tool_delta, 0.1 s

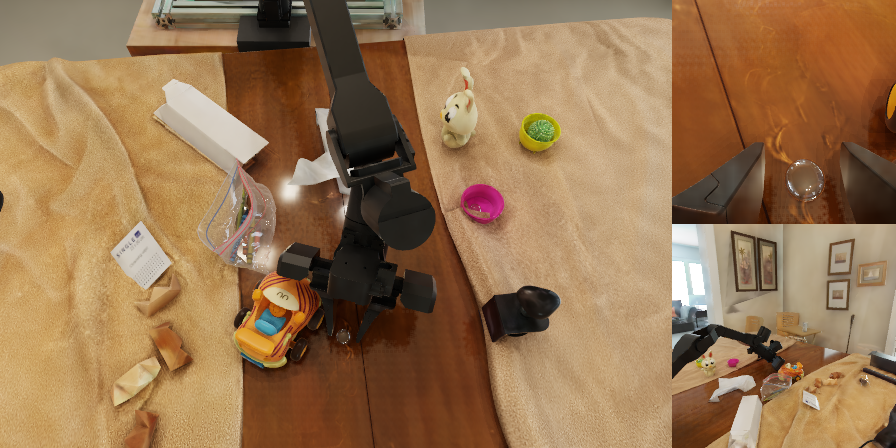R 12 555 135, -19 66 -73, -97 1 26, 31. Camera 586, 0 89 45, 100 0 0

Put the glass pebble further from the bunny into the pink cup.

R498500502499499500499
